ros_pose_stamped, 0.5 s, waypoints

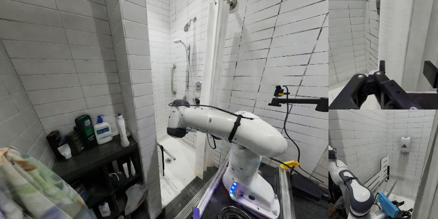R 344 -456 81, 75 -65 -12, -66 -75 0, 61. Camera -9 530 575, 67 -67 -33, -71 -70 -4
pose: {position: {x: 0.3436, y: -0.4560, z: 0.0809}, orientation: {x: 0.701, y: -0.263, z: 0.620, w: 0.233}}
gripper: {position: 0.0608}

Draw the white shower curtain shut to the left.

pose: {position: {x: 0.3778, y: -0.4913, z: 0.0735}, orientation: {x: 0.708, y: -0.264, z: 0.613, w: 0.231}}
gripper: {position: 0.0551}
